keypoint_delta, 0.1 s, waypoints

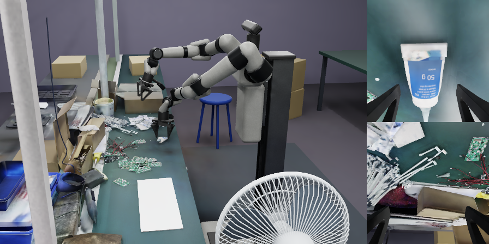R -232 624 2119, -36 92 -12, 29 -1 -96, 89. L -110 803 1985, -4 99 -14, 95 0 -31, 64. Camera 834, 0 34 94, 100 0 0

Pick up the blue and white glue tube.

R500500500501500501500500501 L499511499494501504502499500
